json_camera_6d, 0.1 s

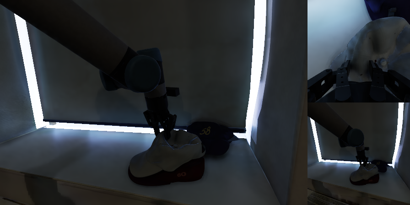R 32 115 603, 17 92 35, 76 11 -64, 37. Camera 345, -6 -98 -20
{"arm": {"position": [0.032, 0.115, 0.603], "rotation": [0.631, -0.371, 0.681, 0.758, 0.106, -0.644], "gripper": 0.037}}

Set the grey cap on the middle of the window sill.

{"arm": {"position": [0.031, 0.112, 0.603], "rotation": [0.631, -0.370, 0.682, 0.758, 0.107, -0.644], "gripper": 0.000}}
